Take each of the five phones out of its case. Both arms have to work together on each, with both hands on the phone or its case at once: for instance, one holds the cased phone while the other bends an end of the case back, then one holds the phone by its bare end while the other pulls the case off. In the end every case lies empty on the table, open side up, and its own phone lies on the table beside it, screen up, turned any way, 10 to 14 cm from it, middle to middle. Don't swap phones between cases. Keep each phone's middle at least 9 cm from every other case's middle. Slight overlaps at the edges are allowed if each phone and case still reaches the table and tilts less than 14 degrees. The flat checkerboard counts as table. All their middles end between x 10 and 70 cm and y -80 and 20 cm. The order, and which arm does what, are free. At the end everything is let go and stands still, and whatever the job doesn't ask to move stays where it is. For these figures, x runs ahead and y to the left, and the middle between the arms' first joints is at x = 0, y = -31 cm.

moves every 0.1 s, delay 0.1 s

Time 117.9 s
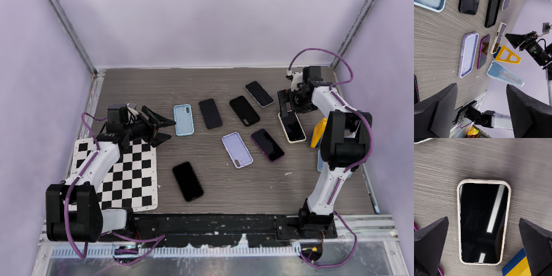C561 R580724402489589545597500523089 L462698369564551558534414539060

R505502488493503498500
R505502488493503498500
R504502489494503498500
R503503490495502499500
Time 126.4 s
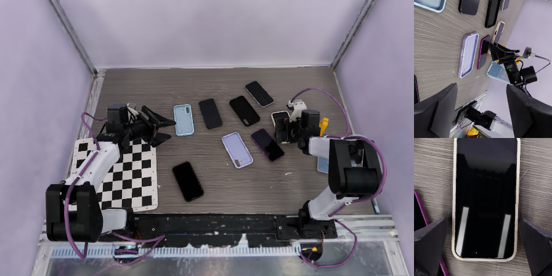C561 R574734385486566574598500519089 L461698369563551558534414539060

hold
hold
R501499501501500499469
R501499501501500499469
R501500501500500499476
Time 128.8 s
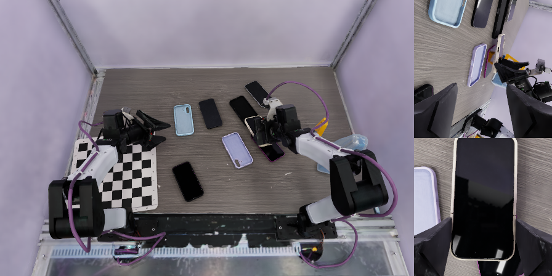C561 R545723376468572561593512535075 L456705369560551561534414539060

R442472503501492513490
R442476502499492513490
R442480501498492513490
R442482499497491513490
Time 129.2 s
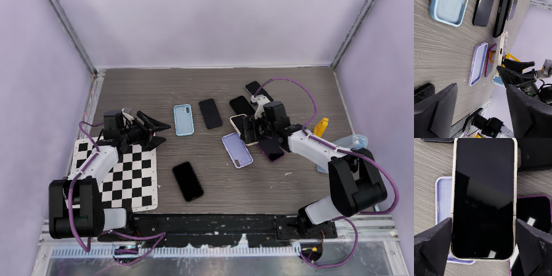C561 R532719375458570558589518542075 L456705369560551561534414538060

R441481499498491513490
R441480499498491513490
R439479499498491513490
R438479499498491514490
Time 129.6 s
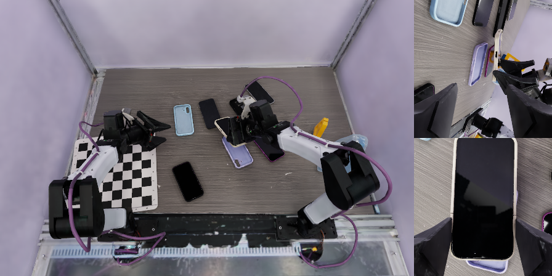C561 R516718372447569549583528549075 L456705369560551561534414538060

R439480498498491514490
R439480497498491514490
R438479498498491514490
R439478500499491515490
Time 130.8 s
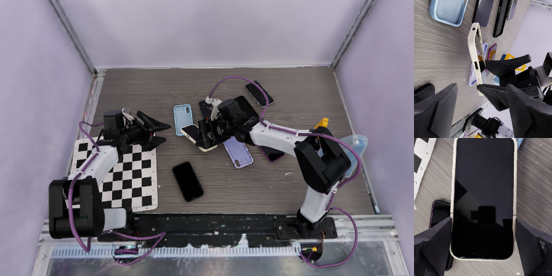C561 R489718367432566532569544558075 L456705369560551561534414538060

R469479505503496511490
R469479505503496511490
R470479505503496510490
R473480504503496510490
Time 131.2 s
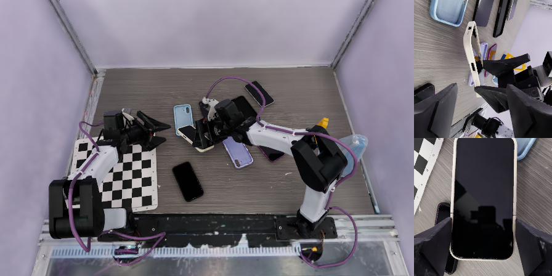C561 R486718366430564530567546558075 L456705369560551561534414538060

R475480505503497509490
R478480505503497509490
R479480505503498509490
R479480505504498509490
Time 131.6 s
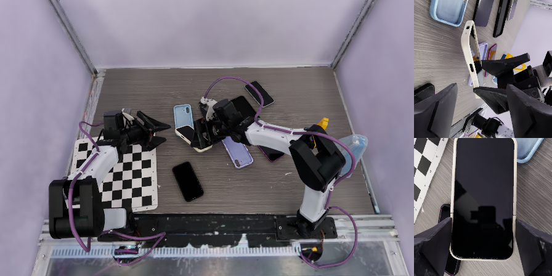C561 R485717366429564530566546559075 L456705369560551561534414538060

R480481505504498508490
R481482505504497508490
R486486504503498506490
R493492502501499503490
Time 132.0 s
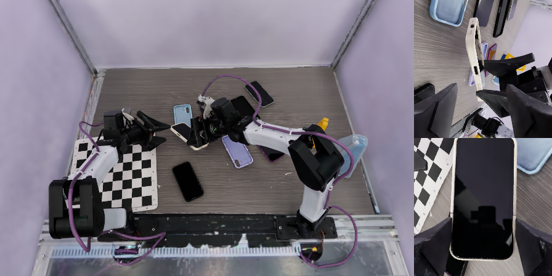C561 R480714367425559530563549561075 L456705369560551561534414538060

R499499501
R502502499
R502503499
R503503499
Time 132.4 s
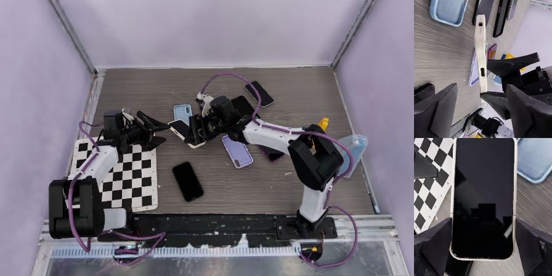C561 R479712368423557530561550562075 L456705369560551561534414538060

R503503499
R502503499
R502503499
R502503499
R502503499
R502502500
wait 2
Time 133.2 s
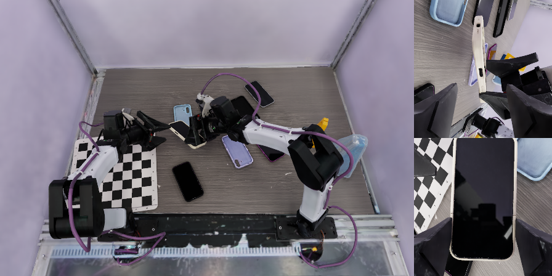C561 R479712367424558529561550561075 L456705369560551561534414538060

hold
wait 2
L507509507498501499491
L514517514496501497491
L521524522496500497492
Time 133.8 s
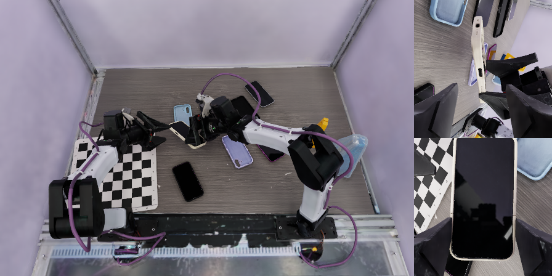C561 R479713367424558529561550561075 L456706370561551561533414539052

L526526528498500498500
L523518527
L518509527504499499500
L510501521505498499460
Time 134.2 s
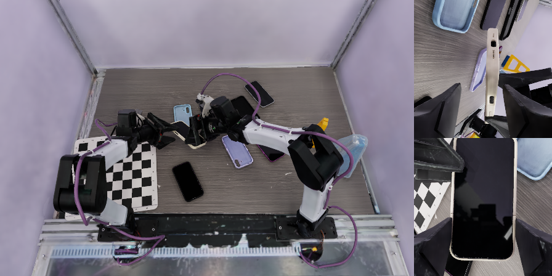C561 R479713367424558529561550561075 L464715375563554557533416543051

L505499514504498500460
L503499508503499500460
L502501506502499500487
L502502504502500501490
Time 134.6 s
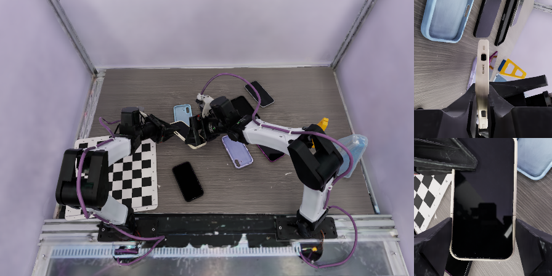C561 R479713367424558529561550561075 L465714378562552559531415542010

L502502504502500500491
L501502504501500501491
R498505497505504505490 L500503503497497497491
R495510494509507509490 L499504501493494493491
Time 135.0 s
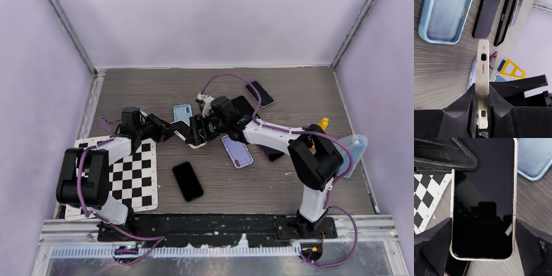C561 R480713368424558530562549562075 L465714379562551559531414541010

R494513491512510513490 L498505500489491490491
R492512488514511514490 L499502498487489486491
R491512487515512513490 L499498498486487483491
R490514486515512513490 L500495498486487482491
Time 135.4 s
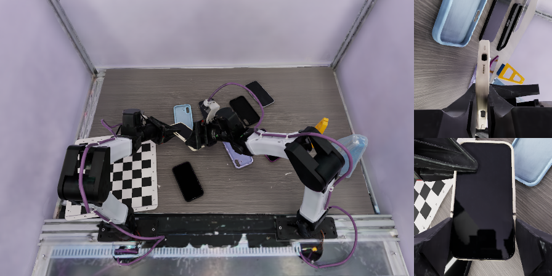C561 R479716368421542544561550562075 L463718378560555559525418551011

R489516486515512513490 L502493499486487480490
R488520485514511513490 L504492498486487480490
R490521484509507508490 L506491498489490482490
R492519482504503503490 L509488497493495485490
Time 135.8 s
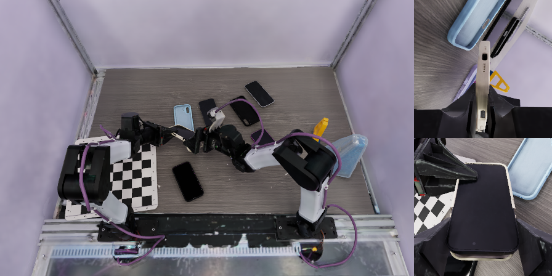C561 R477717369423521561562549561075 L461721378556557560510423563011

R496512483496496495490 L512482498499501489490
R498509483490491489490 L513482498503505493490
R498509483489490489490 L513484496503506494490
R500498489489489489490 L510484497505507497491
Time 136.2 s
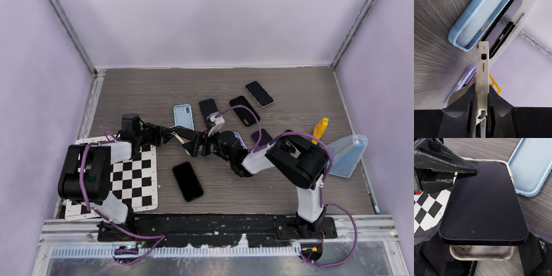C561 R477719367424525560563549560075 L462720379556556561506424564011

R501496490489489489490 L510484497506508498491
R501495490488488489490 L509484498508509500491
R503494491488488489490 L510484498509510501491
R503493491488488489490 L510484497509511502491
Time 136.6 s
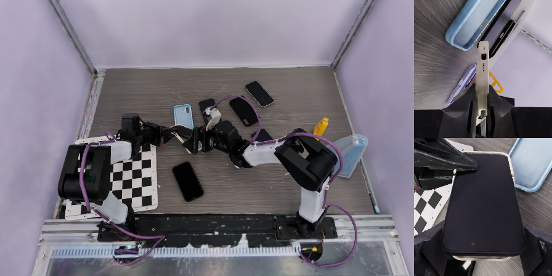C561 R477719368423537551563549560075 L462720379557555561509422562010

R504492490488488489490 L509484497509511502491
R503493489491491492490 L509486496507509501491
R503495488493493495490 L509488494504508499491
R503497486496495498490 L508489493502506498491
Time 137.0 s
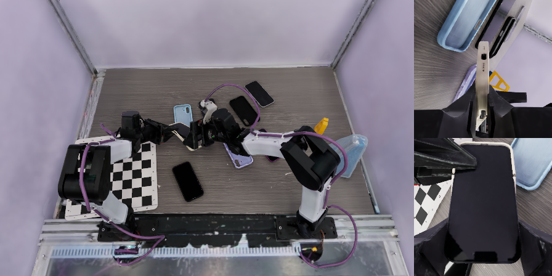C561 R478717369423549542564548560075 L463718380558554562516419556010

R502496488497495499490 L507489494501505497491
R502495489498496500490 L506489494501505497491
R501495489498496500490 L506489495501505497491
R501495489498496500490 L505489496501504497491
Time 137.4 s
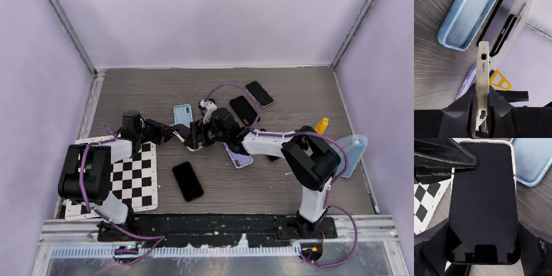C561 R478717368424550541564549560075 L463718379558554561517419556011

R500496491499496500490 L504490497502504497491
R499499492499496500490 L503493498501502498491
R498501494499496501490 L502495500
R497502495499497501490 L501497501
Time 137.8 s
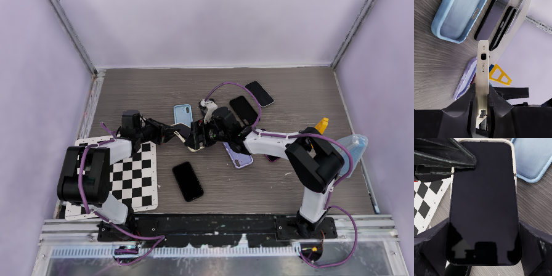C561 R479716367424551539564549560075 L464716378561553559517418555011

R497501496 L500497502
R497501496 L500498502
R497501496 L500498502
R497501496 L500498502
R497501496 L500498502
R497501497 L500498502
R497501497 L500498502
R497501497 L500498502
R497501497 L500498502
R497501497 L500498502
R498501497 L500498502
R498501497 L500498502
R498501497500499501515 L500499502
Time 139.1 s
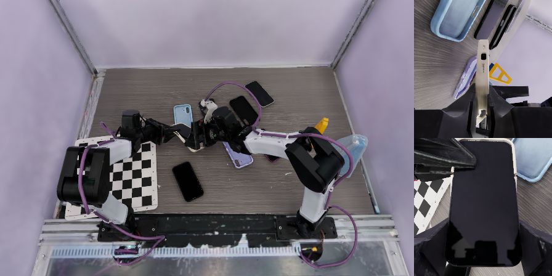C561 R479716367423551539563549560075 L464716378561553559517418555010

R498501497500499501515 L500499502
R498501497500499501514 L500499502
R501502503
R502503504500503498500
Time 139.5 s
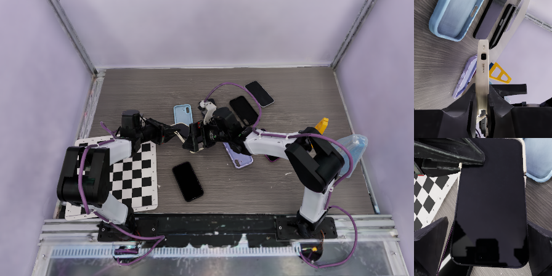C561 R478716365421549536559550563090 L464716378562552559517418555010

R502502504500503498500
R502502504500503498500
R502502504500503498500
R502502504500503498500
R504498506500503498500
R507494508500503499500
R510490509498502498500
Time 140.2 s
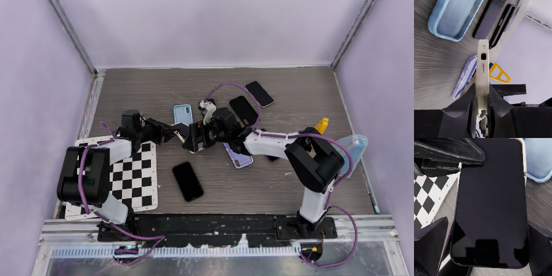C561 R478716365421549536560550563090 L465716378562552559517418555010

R512486511497502497500
R514483512495501496500
R516481512494501496500
R516484510495501497500 L499503499
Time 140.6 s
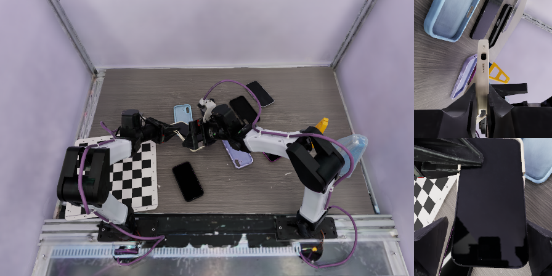C561 R478713367422552535561550561090 L465715379562550560516417553010

R514488507497501498500 L498505498
R513491506 L498506497
R512491506 L497506497
R512491506 L497506497
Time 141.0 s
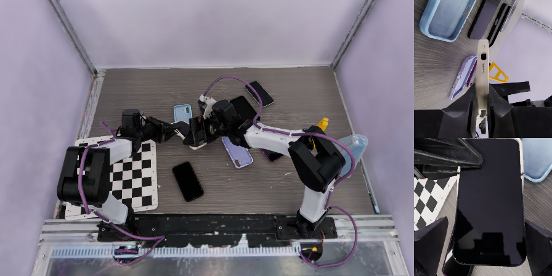C561 R479713367422554533561551560090 L465714379562550560516417553010

R512491506 L497505498
R511491507 L498505498
R509492509 L498505498
R505495509502502499500 L498505498
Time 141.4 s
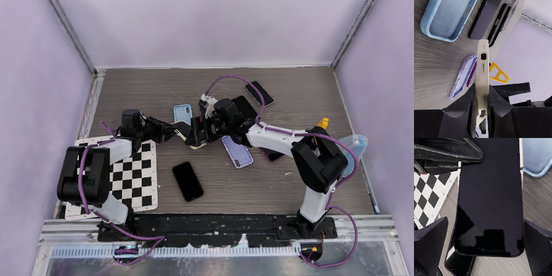C561 R481711366422555531561553560090 L465715379562550560516417553010

R503498508503502499500 L498504497
R502501506502502499500 L499504497
R502504504 L501502497
R502504504 L502501497
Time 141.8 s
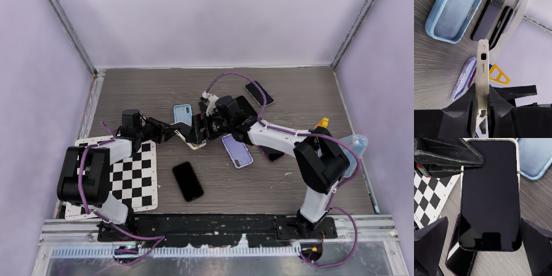C561 R481710367422554531561552560090 L464715379561552560517418554010

R502504504 L501501498
R502503504
R501503502
R500503501 L501500498
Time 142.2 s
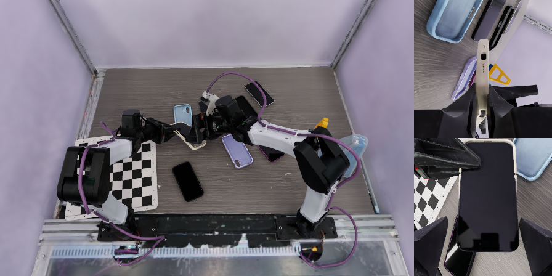C561 R482710368423555533562551560090 L464716379561552560517418554010

R500503500 L502500498
R500503500 L501500498
R500503500
R500503499
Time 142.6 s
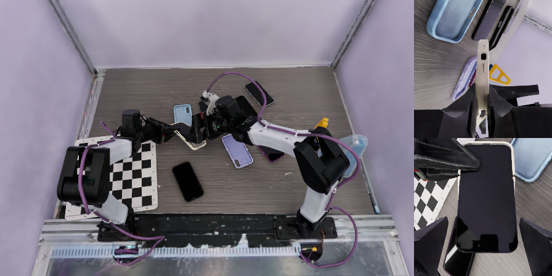C561 R482709369423554534562551560090 L464716379561552560517418554010

R501504499
R501504499
R501504498
R501508498500498500500
R502512497501496500500
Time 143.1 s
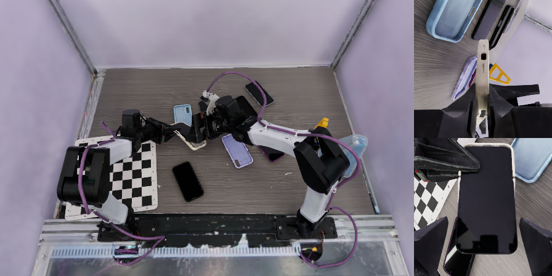C561 R481709369423554534562551560090 L465715379562552559517418554010

R502511498501497500500
R500508497500497500500
R498504498499497501468
R498504497499497501468
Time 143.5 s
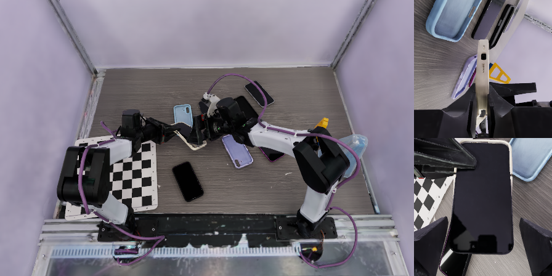C561 R482711368423553534561550561086 L465715379562552559517418554010

R498505497499497500476
R499505497499498500487
R499505498499498500487
R499504498499498500487
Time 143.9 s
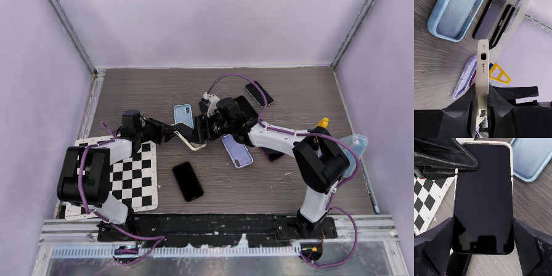C561 R482711368422553533561550562072 L465716378561552559517418555011

R490504499 L492500502
R482504500 L483500503
R471505503 L472501505
R464505504 L465502506501502499491
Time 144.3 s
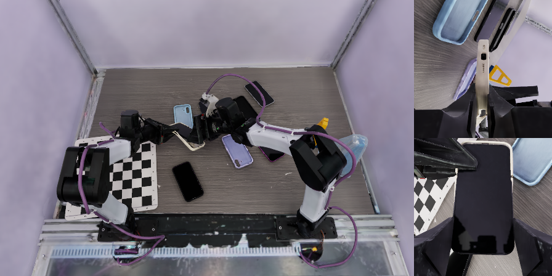C561 R479712369421552532559551563072 L462717379560553560517418555011

R459506504 L460504506501503499491
R457507505499503498490 L459505508501504498491
R457509505499503498490 L459506509501504498491
R460509506499504498490 L462506509501505498491
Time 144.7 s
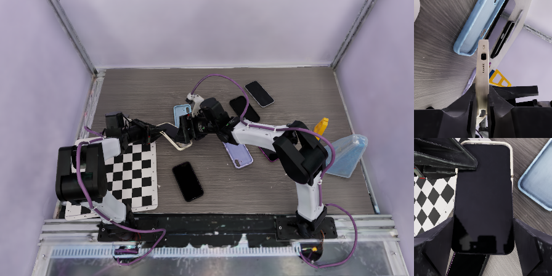C561 R466714371420551531557551565072 L449719380559553562517418554011

R470507503499503498490 L472505507501505498491
R476508502499503498490 L478506506501505498491
R481509501498503498490 L483506504501504498491
R482509501499503498490 L483506505501504498491
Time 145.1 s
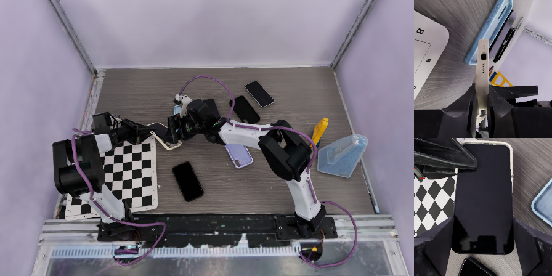C561 R456718372420550532557550565072 L438722382559552562517417554011

R483508501499503498490 L485506504501504498491
R489505500499503498490 L491502504501504498491
R492505500499503498490 L494502504501504498491
R494506500499503498490 L496503503501503498491
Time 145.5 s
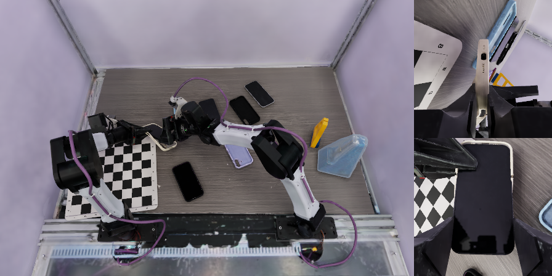C561 R452720373419550532557551565072 L435724382559553562518417554010

R494507500499503498490 L496505504501503497491
R494509500498503497490 L495507503500503497491
R494509500499503497490 L495507504501503497491
R494507500499503498490 L495505504501503497491
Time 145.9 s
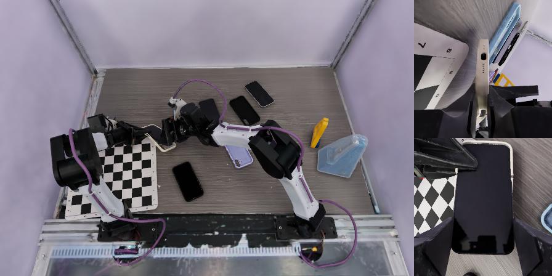C561 R451723373419550531557551564072 L433727382559553561518418554010

R495504501500503498490 L497501505502503498491
R496501501500502498490 L498498505502503498491
R497499501500502498490 L499496505502503498491
R497499501500502498490 L499496505502503498491
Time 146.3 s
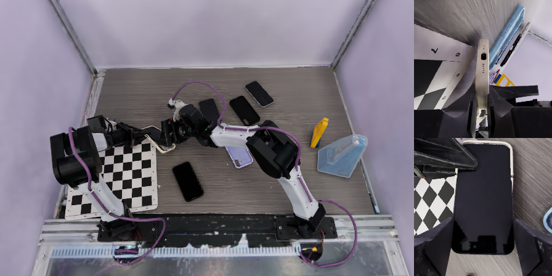C561 R451724373419550531557551564072 L433728382559553561518418554010

R498499501500503498490 L499496505502503497491
R498499501500502498490 L499497504502503497491
R499500498499502498490 L500498501501502498491
R499501497
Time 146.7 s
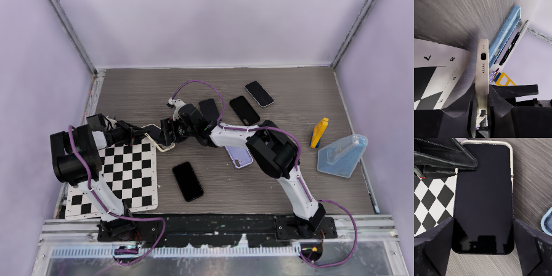C561 R450724374420550533558550564072 L433728383561551560518417552010

R500501497
R500502497
R501502498
R501502498
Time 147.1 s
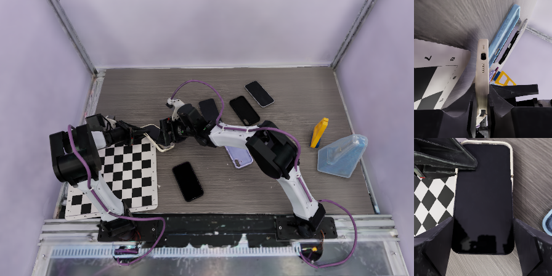C561 R450723373421551534559550564072 L432727383562551560518416552010

R501502498
R501502498 L501499500499500499526
R501502498 L501499500499500499526
R501502498 L501499500499500499523
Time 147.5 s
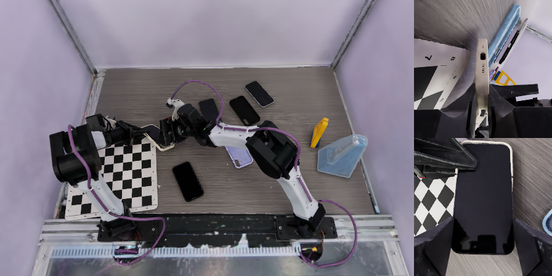C561 R450724373421552533560550563072 L433727383563549560517416551034

L499502501
R499498501 L498503502
R499498501 L498503502
R499498502 L498503502
R499498502 L498503502
R499498501 L498503501
R503497499 L491500495
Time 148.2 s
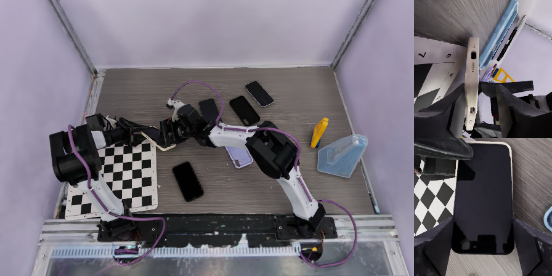C561 R450724373422553533560550562072 L433726383564549559517416552036

R506497496 L484497488
R508496494 L476492478
R510494493 L469486469
R512491493 L470483462502502502500
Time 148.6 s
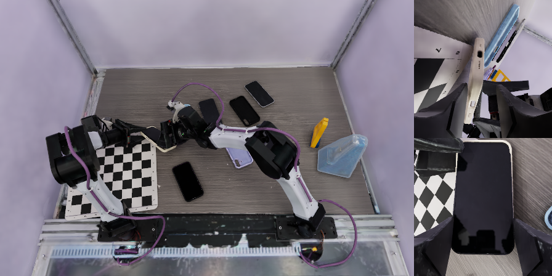C561 R451726371421552533559550563072 L426725380561550561514417554036

R511488495 L483488468501504502500
R509475498508501497490 L494473473500505501500
R506462501516502494490 L502457477499505500500
R494461498520502493490 L505445482500505499500
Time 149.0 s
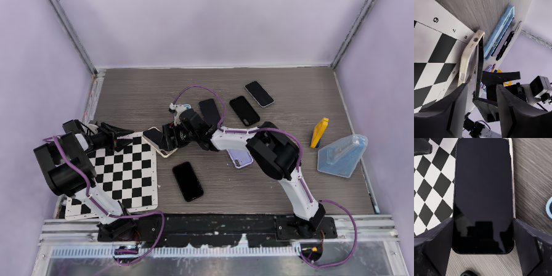C561 R452727369422554533560549563072 L419720375559551562515417553036

R481461495523502494490 L505441485500504499500
R470461496524502497490 L506451485498503498500
R459462497526502499490 L510473486495503497525
R453466500527503500490 L513489489494502496525
